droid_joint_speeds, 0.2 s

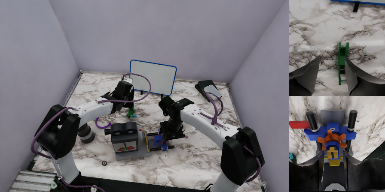R joints 35 102 78 -67 -1 112, 251 -83 100, -2 0 -100, -97 -24 2, 40. L joints -26 103 69 -7 -17 -16, 443 140 107, 77 -4 -64, -5 -100 0, 52. Camera -77 5 810, 63 4 -78, 9 -100 3

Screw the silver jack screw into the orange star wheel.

[-0.02, 0.08, 0.09, -0.03, -0.01, -0.50, 0.54, 0.00, 0.00, 0.00, 0.00, 0.00, 0.00, 0.40]
